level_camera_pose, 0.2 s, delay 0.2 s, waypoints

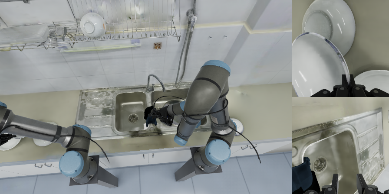R 31 1051 495, -69 71 13, -70 -70 12, 31. L -973 1137 378, 28 87 40, -49 49 -72, 5. Camera 1266, -1 85 53, 100 1 0
R508763374431571513430430512031 L257784345528587540451549428005

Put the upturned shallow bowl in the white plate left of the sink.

R508763374431572512429430513030 L228790336524588542458548423000
